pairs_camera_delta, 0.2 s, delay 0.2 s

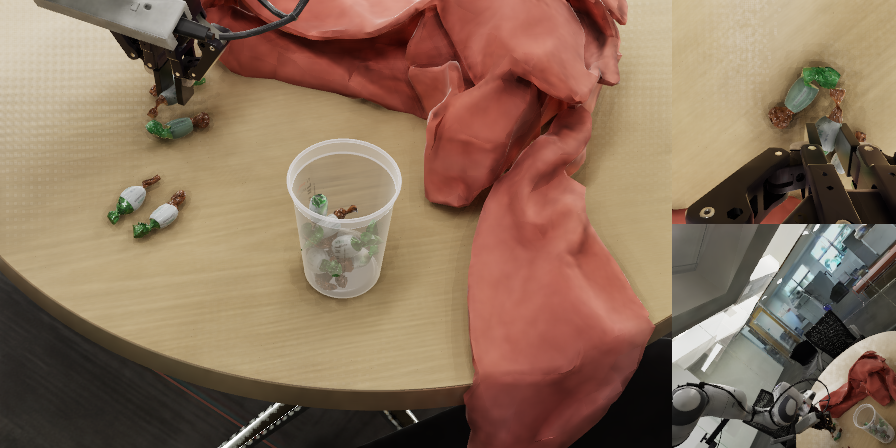R -158 -134 1099, 1 65 76, -90 -32 29, 19. Camera 768, 1 -66 -75

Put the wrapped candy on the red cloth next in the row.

position x=-44 y=+41 z=-61 rotation rx=-0.6 ry=-0.3 rz=+1.0 grip=-19
